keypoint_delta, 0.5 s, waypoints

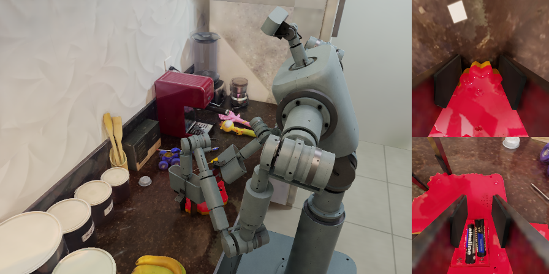R 3 889 969, -73 68 -10, -13 0 99, 32. L -67 933 866, 1 100 0, -77 1 63, 48. Camera 948, 0 56 83, 100 0 0

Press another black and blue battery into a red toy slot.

R508511502498500514501500489 L498499500533500471464500528
